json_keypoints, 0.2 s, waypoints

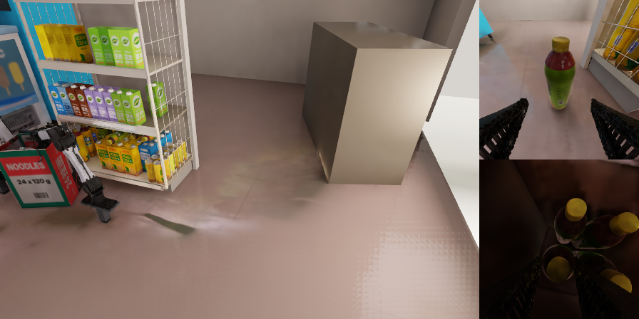R 51 78 125, -33 45 -83, 81 59 -1, 49. L 377 323 69, 90 -23 -38, -25 -97 0, 93. Camera -907 -1571 1074, 80 27 -53, 32 -95 0
{"right": {"points": [91.1, 24.6, 224.8, 23.1, 58.2, 125.6, 78.8, 98.5, 124.9]}, "left": {"points": [269.5, 351.0, 114.4, 362.7, 268.2, 68.9, 391.1, 378.1, 68.6]}}

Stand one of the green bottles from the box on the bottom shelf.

{"right": {"points": [90.2, 24.7, 225.2, 24.5, 60.2, 126.0, 76.4, 96.9, 125.1]}, "left": {"points": [270.2, 351.8, 113.9, 363.1, 268.4, 68.3, 392.1, 378.7, 68.4]}}
